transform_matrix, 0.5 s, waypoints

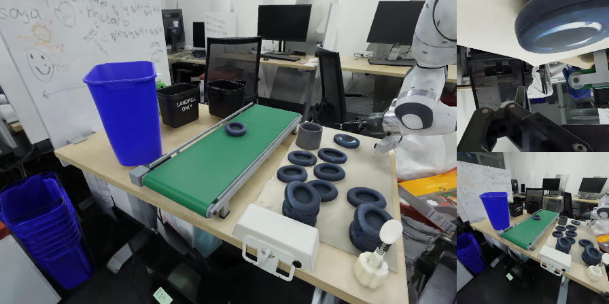R 654 -357 71, 91 7 -40, -3 99 12, 89. Camera 180 481 465, 72 -45 -53, -53 -85 0
matrix: -0.406 -0.027 0.914 0.654 0.098 0.993 0.073 -0.357 -0.909 0.119 -0.400 0.071; gripper: 0.089

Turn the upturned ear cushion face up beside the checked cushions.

matrix: -0.618 -0.028 0.786 0.570 -0.019 1.000 0.020 -0.356 -0.786 -0.002 -0.618 0.082
